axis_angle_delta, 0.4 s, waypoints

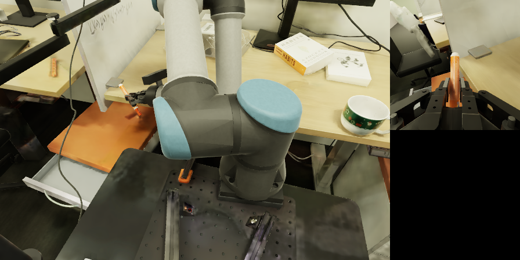R 406 -309 503, 86 -35 -37, -44 -88 -20, 15. Camera 82 366 1053, 10 -70 -71, -99 -14 0

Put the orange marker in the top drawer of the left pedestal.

position: 5.5 7.8 -6.8; rotation: -0.24 -0.70 0.67 10.3; gripper: 0.0
